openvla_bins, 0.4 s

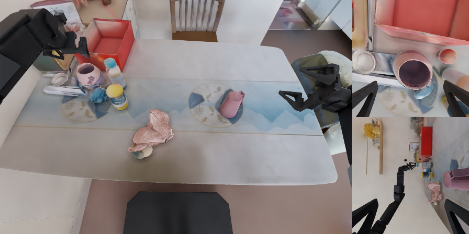R 359 -105 481, -90 -38 21, -1 50 86, 99. L -394 -239 611, -2 20 98, 100 -7 4, 98. Base. Camera 573, 1 -50 -86

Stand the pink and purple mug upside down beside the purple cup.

128 128 128 128 128 128 254 132 132 140 120 129 128 255 128 128 128
